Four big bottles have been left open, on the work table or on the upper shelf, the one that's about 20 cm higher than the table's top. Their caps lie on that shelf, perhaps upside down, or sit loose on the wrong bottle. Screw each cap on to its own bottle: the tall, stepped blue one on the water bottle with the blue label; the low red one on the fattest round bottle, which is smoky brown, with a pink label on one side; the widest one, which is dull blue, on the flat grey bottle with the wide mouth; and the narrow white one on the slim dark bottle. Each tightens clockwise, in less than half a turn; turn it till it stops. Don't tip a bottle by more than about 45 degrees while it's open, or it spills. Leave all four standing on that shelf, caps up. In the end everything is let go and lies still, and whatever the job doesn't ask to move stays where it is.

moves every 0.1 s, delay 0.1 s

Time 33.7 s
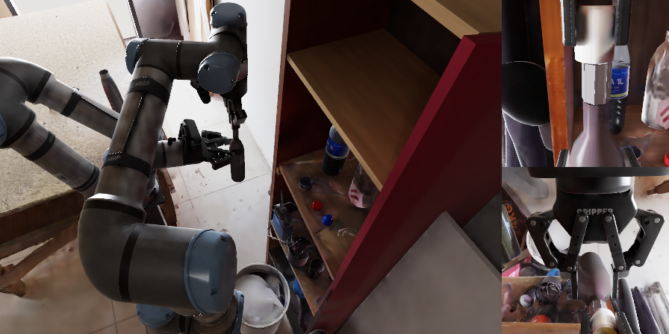C553 R487676420500600500464499593022 L490698421590526535536500407043

R500507500
R500507500
R500506500
R499506500
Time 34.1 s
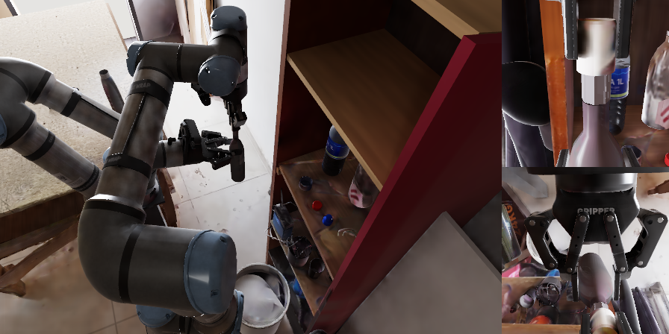C553 R487677420500600500464500593022 L490698421590526535536500407043

R499505500
R499504500
R500504500
R500504500
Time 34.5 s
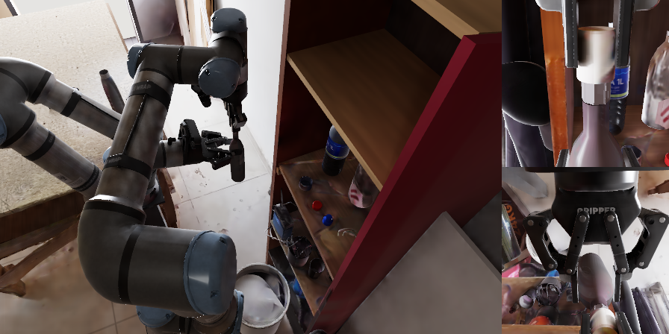C553 R487678420500600500464499593022 L490698421590526535536500407043

R500505500
R500505500
R500505500
R500504500
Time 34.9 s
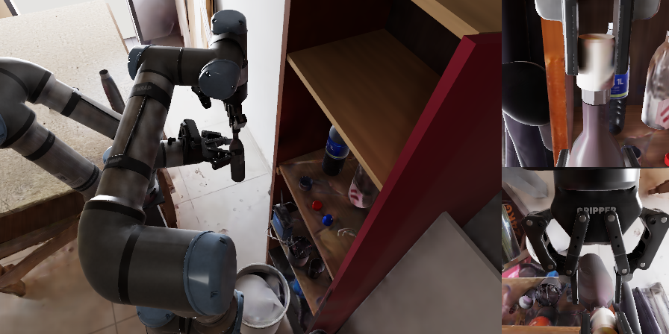C553 R487679420500600500464500593022 L490698421590526535536500407043

R500504500
R500503500
R500502500
hold
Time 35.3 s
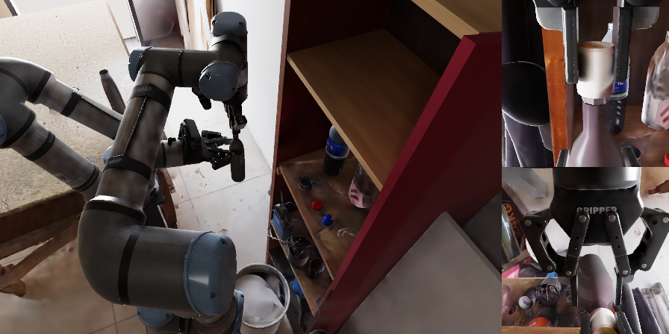C553 R487680420500600500464500593022 L490698421590526535536500407043

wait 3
R500501500
R500503499
R500504499
R500504499500515500490
R500503499499530500490
R500503499499544500490
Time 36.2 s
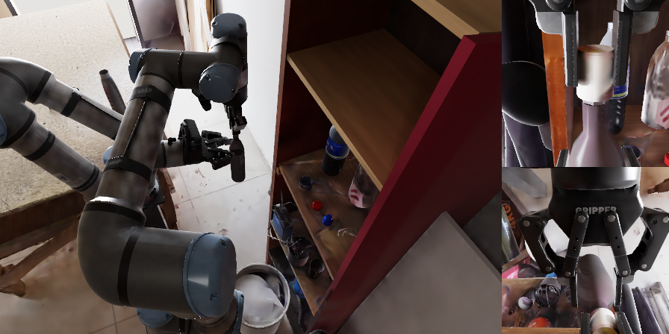C553 R487681420500600501469499595022 L490698421590526535536500407043

R500503499499553500490
R500503499499558500490
R500502499499561500490
R500502499499562500490
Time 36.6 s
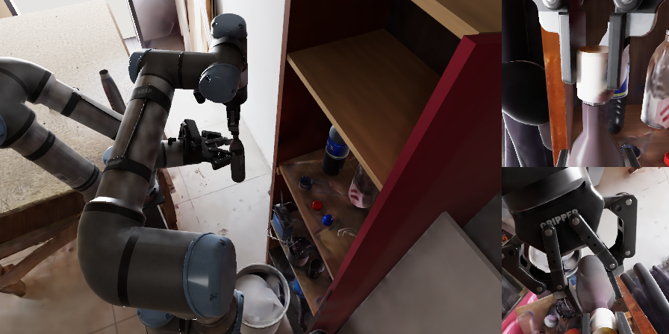C553 R487681420500600501520499598022 L490698421590526535536500407043

R500502499499562500490
R500502499499562500490
R500502499499562500490
R500502499499562500490
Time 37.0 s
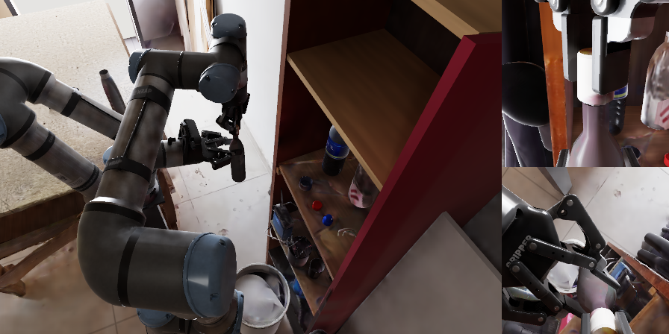C553 R487681420500600501561499579022 L490697421590525535536500407043

R500502499499563500490
R500502499499563500490
R500503499499563500490
R500504499499562500490 L500502500
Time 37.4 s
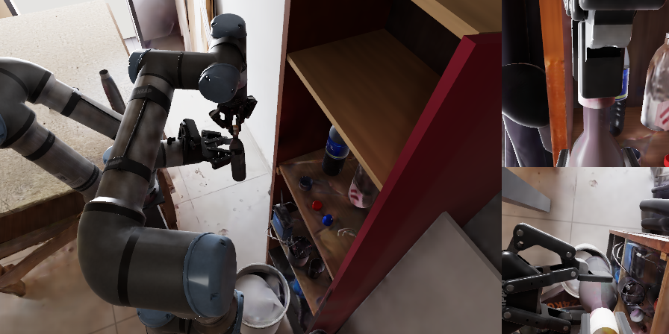C553 R487681420500600501592500538022 L490697421590525535536500407043

R500504499499562500490 L500502500
R500504499499562500490 L500502500
R500504499500562500490 L500502500
R500504499500563501490
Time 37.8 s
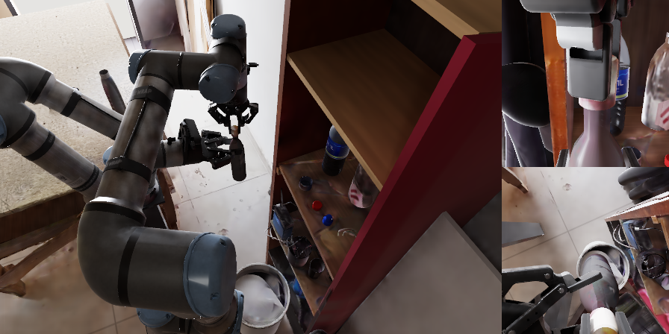C553 R487681420500600500599500487022 L490697421590526535536500407043

R500504499500563501490
R500500500500500500490
R500500500500500500490
R500499500500488500490
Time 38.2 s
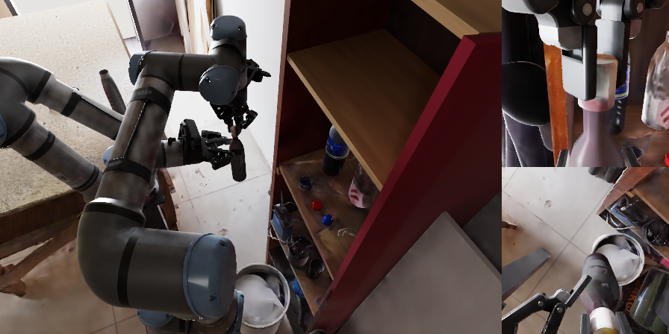C553 R487682420500600501587500452022 L490698421590526535536500407043

R501498500500487500490
R501497500500492500490
R501497500500496500490
R500497500
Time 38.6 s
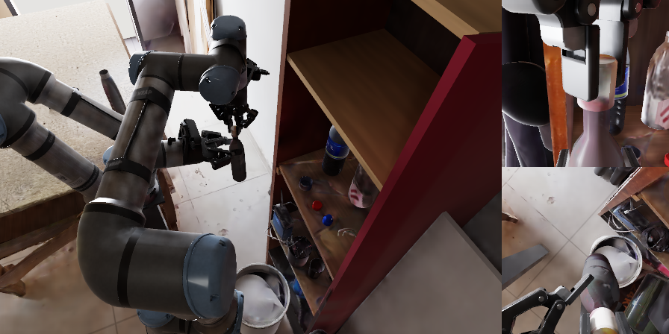C553 R487682420500600501592500461022 L490697421590525535536500407043

R500498500
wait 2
R500498500500505500490
R500499500500511500490
R500500500500517500490 L500502500
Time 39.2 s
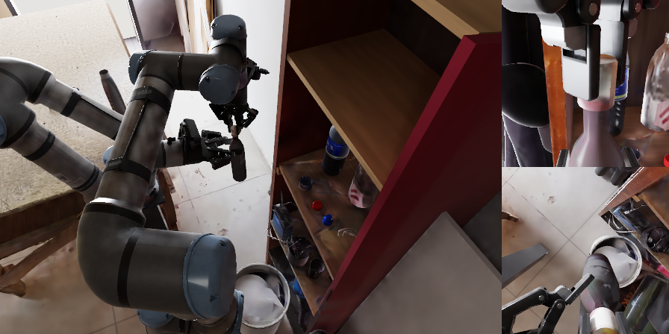C553 R487681420500600501591500460022 L490697421590525535536500407043

R500501500500521500490 L500502500
R500502500500524500490 L499502500
R500503500500525500490 L499502500
R500500500500500500490 L500502500
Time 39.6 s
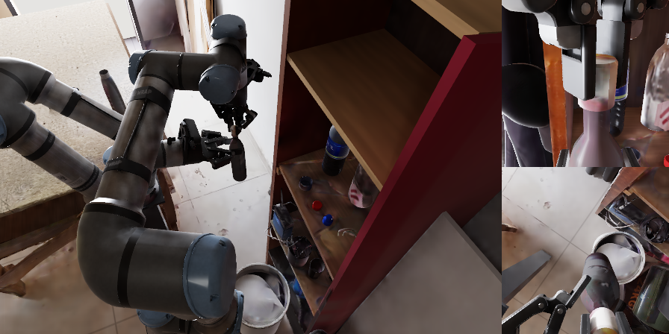C553 R487681420500600501583500444023 L490697421590525535536500407043

R500500500500500500490 L500502500
R500500500500496500490
hold
hold
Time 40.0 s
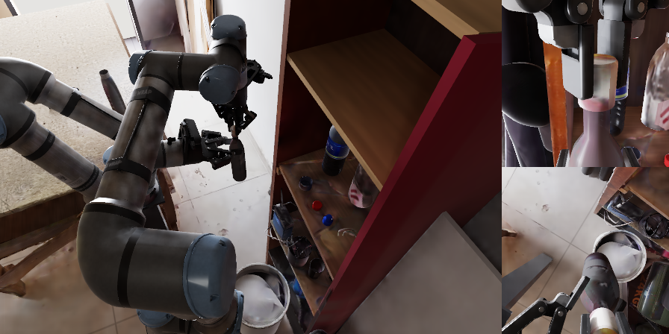C553 R487681420500600501583500444022 L490697421590525535536500407043

hold
R500500500500500500540
R500500500500500500540
R500500500500500500540
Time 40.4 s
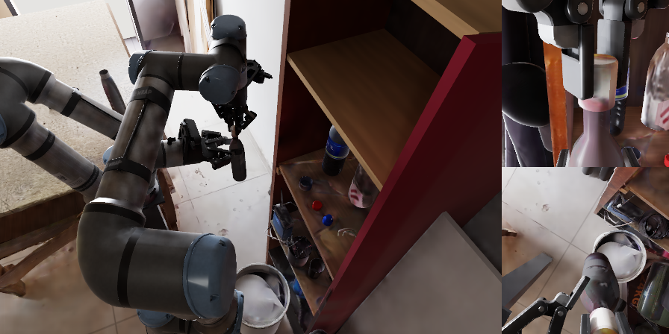C553 R487681420500600501583500444022 L490697421590525535536500407043

R500500500500500500540
R500492500500499500539
R500483500500499500522
R502467492500496500507
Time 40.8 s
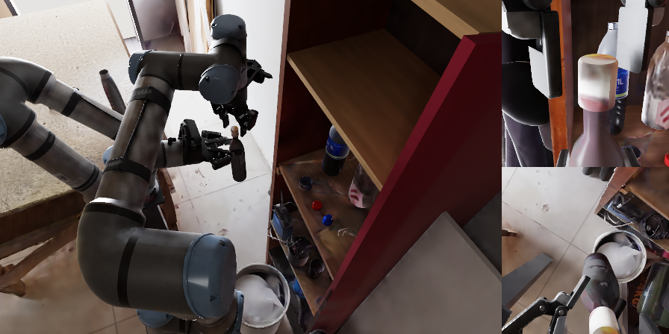C553 R487680420500600501583500444062 L490698421590526535536500407043

R503454485500493500500
R507447470500487500500
R509443457500481500500
R512442445500476500500
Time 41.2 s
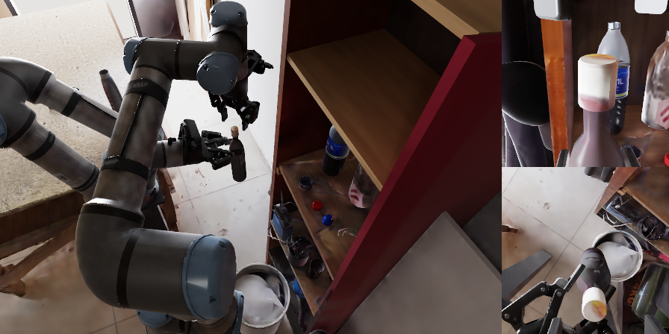C553 R489670416500600501587500450064 L490698421590526535536500407043

R513443437500472500500
R514443433500470500500
R515444431500470499500
R514445431500470499500
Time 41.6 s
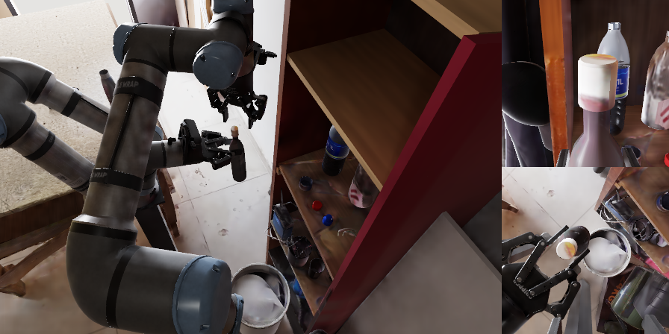C553 R492656401500600501596500472064 L490698421590526535536500407043

R514446432500470499500
R512454442499475499500
R510462452499479500500
R507474467499467500500
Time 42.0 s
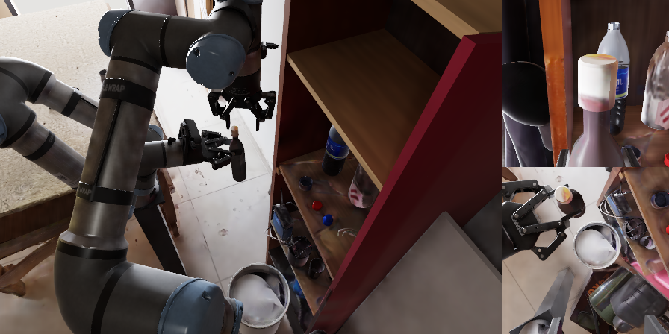C553 R495643386500600501600500495064 L490698421590526535536500407043

R504484479500453500500
R502492488500440500500
R501496494500430499500
R501498497500426499500
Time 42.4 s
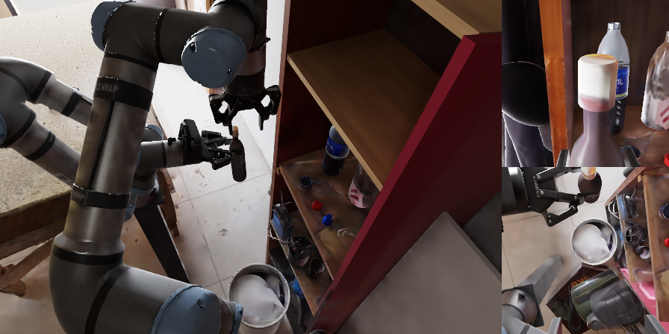C553 R496640381500600501594500534064 L490698421590526535536500407043

R500499499500423499500
R501500499500441499500
R500500499500460499500
R500500499500477500500
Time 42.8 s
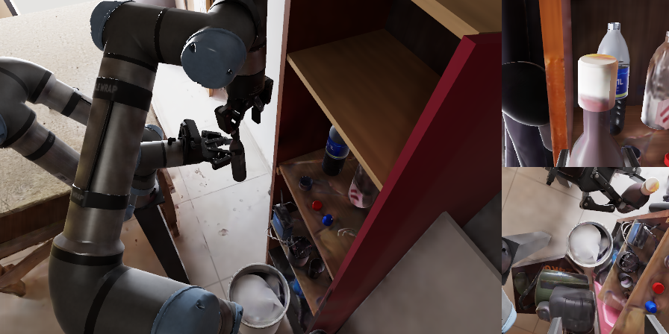C553 R496639381500600501561499580064 L490698421590526535536500407043

R500500499500489500500
R500501500500495500500
hold
hold
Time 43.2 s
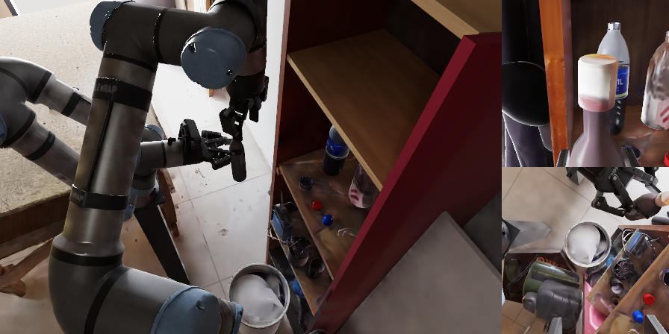C553 R496639381500600501553499585064 L490698421590526535536500407043

hold
hold
hold
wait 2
L504498500
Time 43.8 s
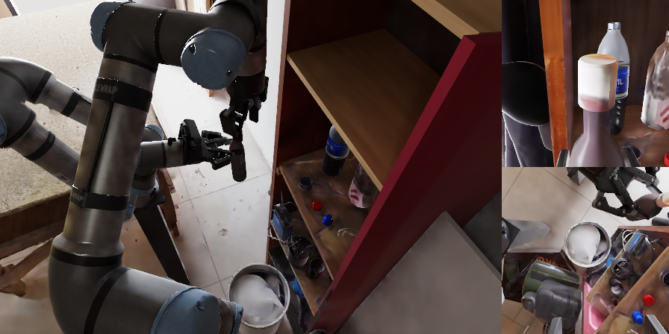C553 R496640381500600501553499585064 L490698421590526535536500407043

L516492498
L535484495
L558476491
L581470485500501500490
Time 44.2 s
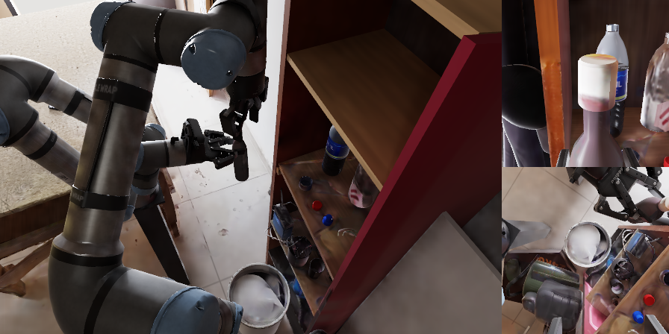C553 R496640381500600501553499585064 L495695420590526535536500407043

L603468478
L622471469500502500490
L598479473
L607487466
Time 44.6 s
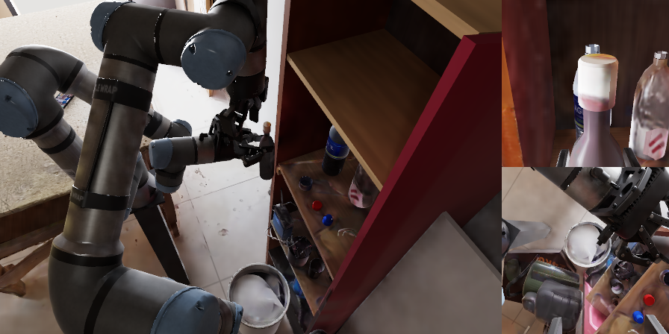C553 R496640381500600501553499585064 L520688415590526534535500406043

L614496458
L625504448499502500490
L600507457
L601515451
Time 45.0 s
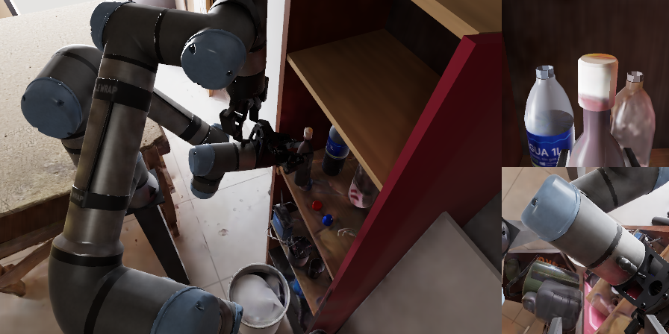C553 R496640381500600501553499585064 L547687406591526533534500406043

L596523447
L595530443
L588534443500501500490
L574534449
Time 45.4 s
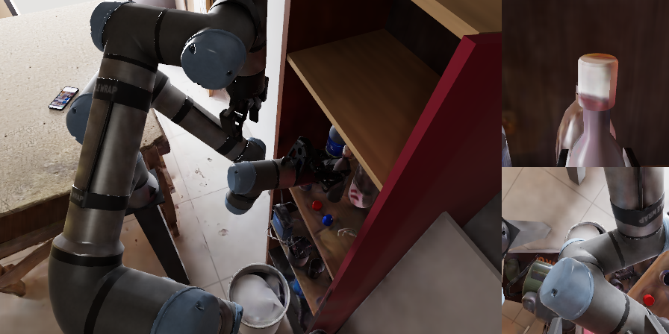C553 R496640381500600501553499585064 L570692393591526532533500406043

L555528460
L535519473
L520512484
L510506492
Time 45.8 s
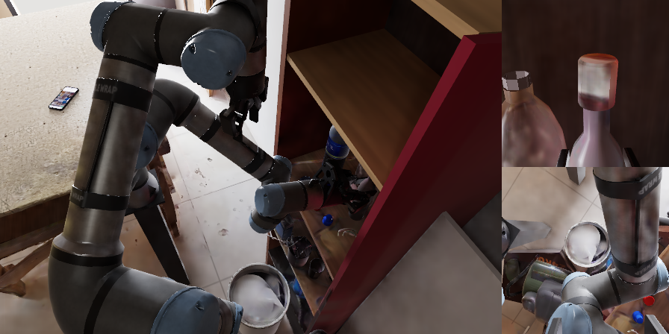C553 R496640381500600501553499585064 L582699385591526531532500405043

L505503496
L502501498
hold
hold
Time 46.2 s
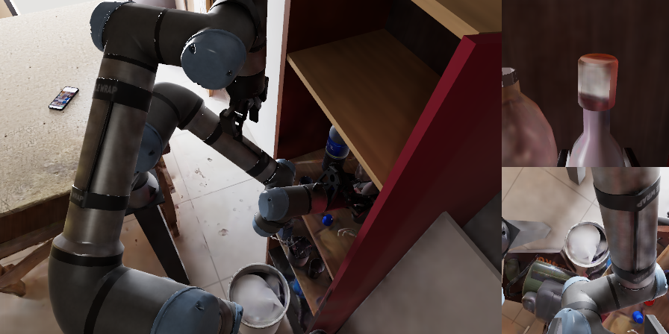C553 R496640381500600501553499585064 L583699383591526531532500405043

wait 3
L510505497
L532515489
L553527481500501500490
L558531478
L546526482
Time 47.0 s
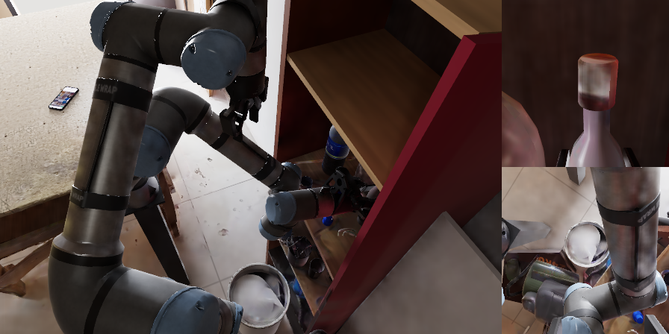C553 R496640381500600501553499585064 L592703381591526531532500405043

L530518488
L516510493
L508505497
L504503498
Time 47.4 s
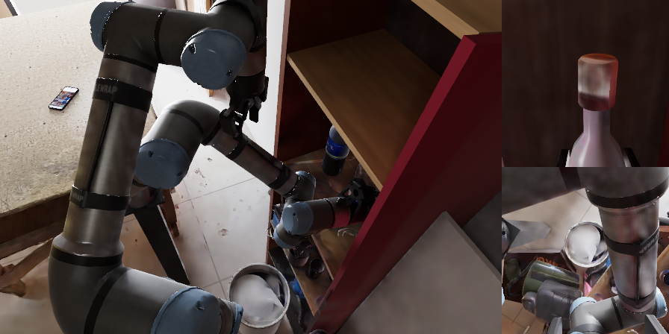C553 R496640381500600501553499585064 L599707378592526531532500405043

L502501499
hold
hold
hold
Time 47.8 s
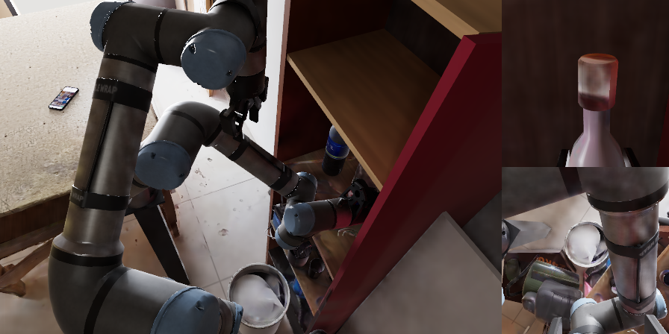C553 R496640381500600501553499585064 L599708378592526530531500405043

hold
L499501500
L499502501
L499503501
L499504501
L500504501
L500505500
L500504500
L500504501
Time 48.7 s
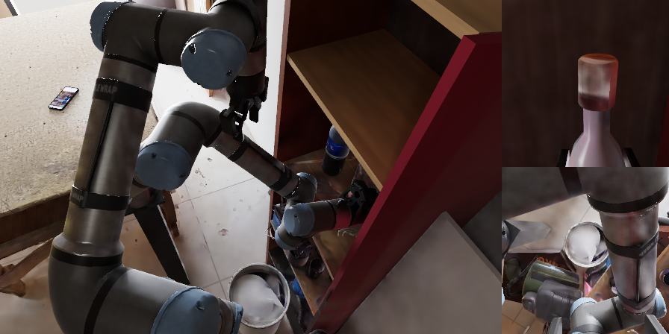C553 R496640381500600501553499585064 L599709378592526530531500405043

L500504501
L500504501
L500504501
L500504501
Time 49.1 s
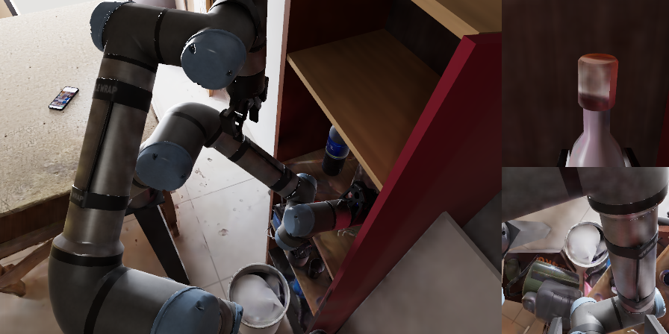C553 R496640381500600501553499585064 L599710378592526530531500405043

L500504501
L499504501
L499504501
L499505501
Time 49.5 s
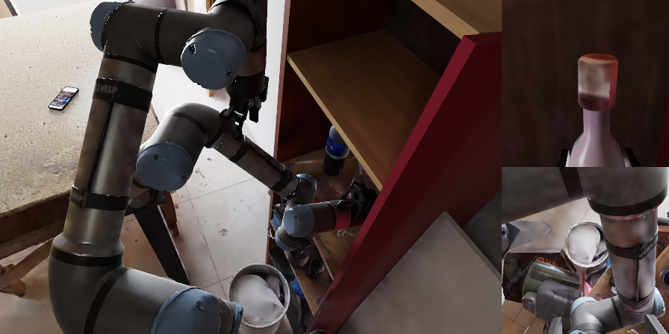C553 R496640381500600501553499585064 L599710378592526530531500405043

L500506501
L500507501
L500500500
hold
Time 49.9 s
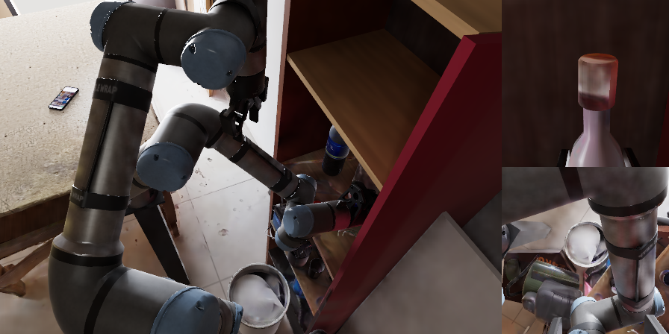C553 R496640381500600501553499585064 L599710378592526530531499405043

L500499500
L500498500
L500497500
L500496500
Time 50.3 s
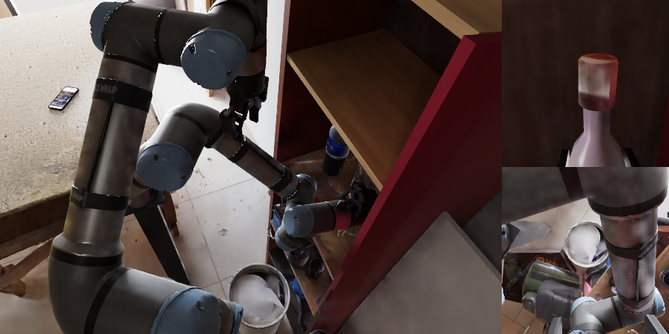C553 R496640381500600501553499585064 L599710378592526530531500405043

L500497500
L500497500
L500497501
L500497501
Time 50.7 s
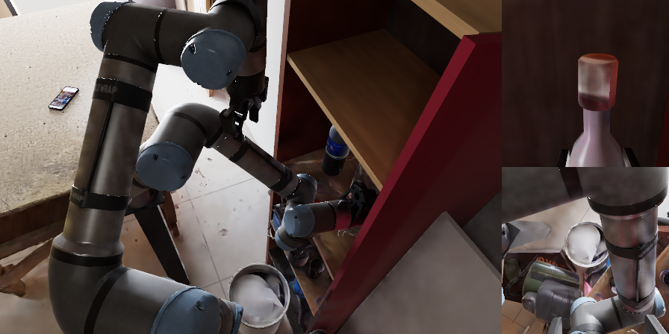C553 R496640381500600501553499585064 L599710378591527530531500405043

L500497501500500499537
L500497501500500499537
L500498501500500499537
L500498500500500499537
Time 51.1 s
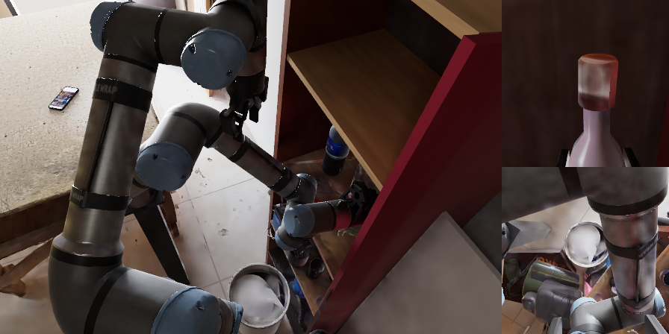C553 R496640381500600501553499585064 L599709378592526530531500405060

L494495498500500500529
L488491496500500500512
L475481492
L463473488
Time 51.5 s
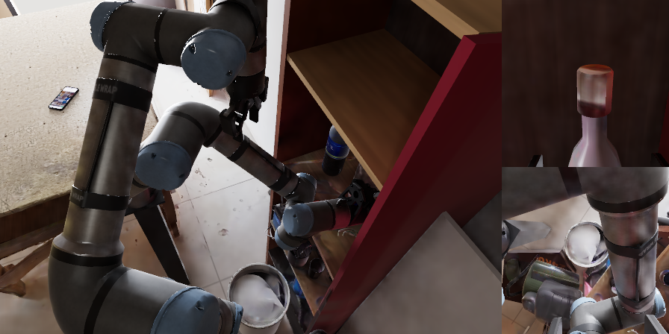C553 R496640381500600501553499585064 L597706377592525530531500405080

L461472487
L463474488
L473482491
L482490494
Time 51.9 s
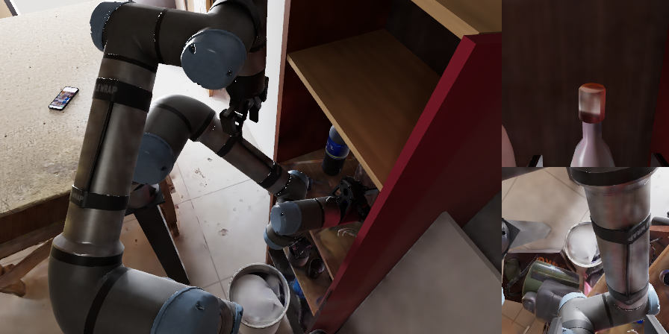C553 R496640381500600501553499585064 L589700374592525530531500405080

L490496496
L495499498
L497501498
L499502499
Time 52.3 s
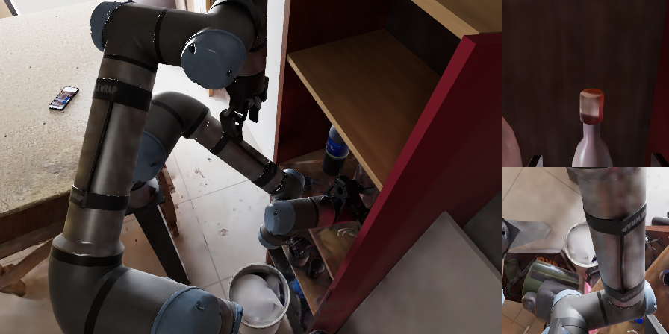C553 R496640381500600501553499585064 L587698374592525530531500405080

L499502499
L500502499
hold
hold
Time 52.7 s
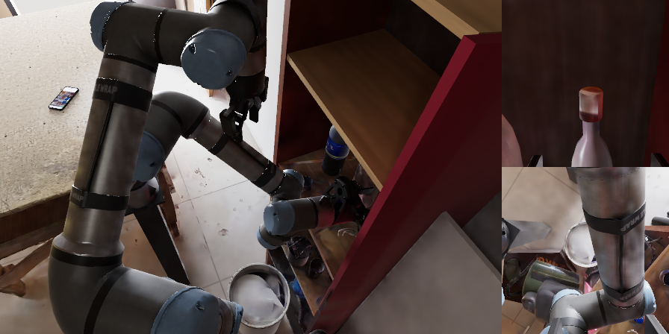C553 R496640381500600501553499585064 L586699373592526530532500405080

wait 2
L495502517500495500500
L480504559499484501500
L457507610499470501500
L459505604499472501500
L438504631500464501500
L450503599500472500500
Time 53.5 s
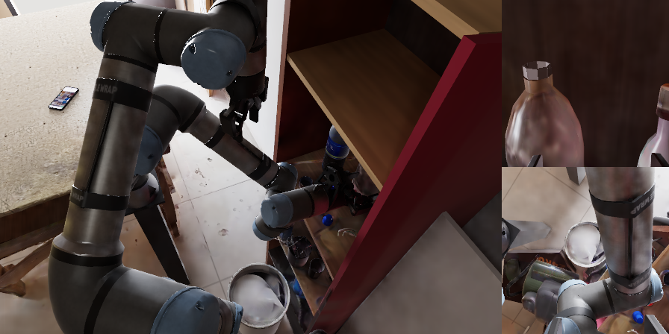C553 R496640381500600501553499585064 L576700399581527552554500416080

L437501607501469500500
L441500591501473499500
L453499568501479499500
L468499545501486500500
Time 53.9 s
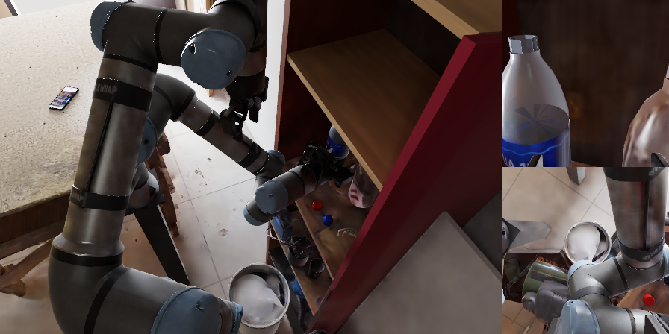C553 R496640381500600501553499585064 L564701419569527567570500428080

L482499525501492500500
L491499513501496500500
L496499506
L498499504
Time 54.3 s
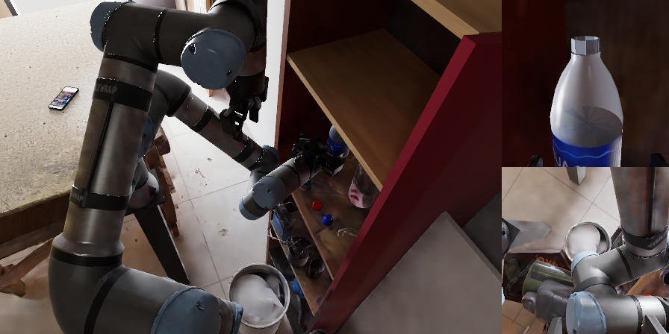C553 R496640381500600501553499585064 L560701425564526572574501433080

L499499502
hold
hold
hold
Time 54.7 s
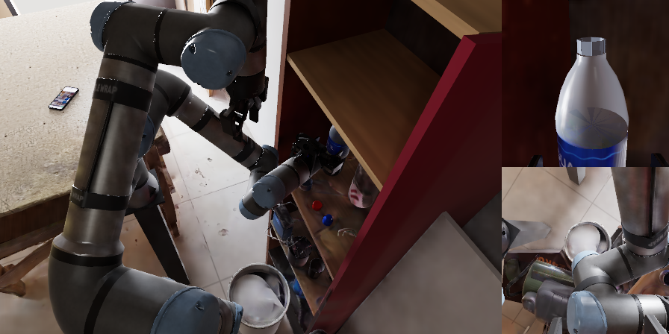C553 R496640381500600501553499585064 L559700426564526572575500434080

hold
L504500504499500500506
L508500509499500500506
L511499513499500500506
L512499514500500500506
L513500516
